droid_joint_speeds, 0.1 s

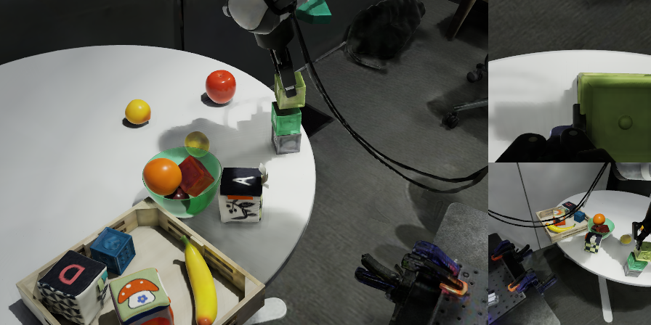R joints -30 39 3 -92 -20 125 -54, 570 -354 165, -19 -18 -96, -63 78 -2, 51. Camera 149 545 830, 38 -64 -66, -86 -51 0

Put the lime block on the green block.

[0.02, 0.00, -0.02, 0.01, 0.01, -0.01, -0.01, 0.87]
